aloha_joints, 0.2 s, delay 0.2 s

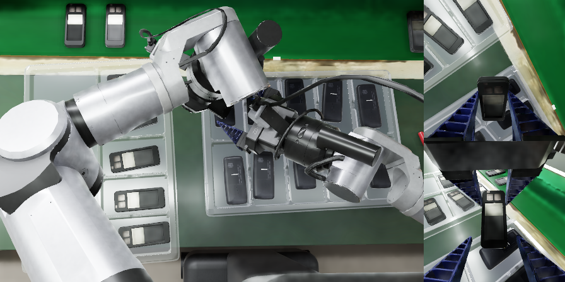R joints -22 -23 51 -97 -24 25 -97, 360 113 90, 48 76 -44, 86 -50 8, 73. L joints -57 47 -58 -100 53 89 -34, 396 176 107, 18 15 -97, 87 -49 8, 47. Camera 144 196 862, 18 -6 -98, -1 -100 6
[-1.000, 0.822, -1.005, -1.747, 0.926, 1.555, -0.585, 0.45, -0.390, -0.396, 0.895, -1.698, -0.422, 0.443, -1.697, 0.71]

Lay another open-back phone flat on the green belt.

[-1.021, 0.835, -1.034, -1.747, 0.942, 1.537, -0.598, 0.34, -0.416, -0.359, 0.902, -1.637, -0.423, 0.424, -1.701, 0.71]
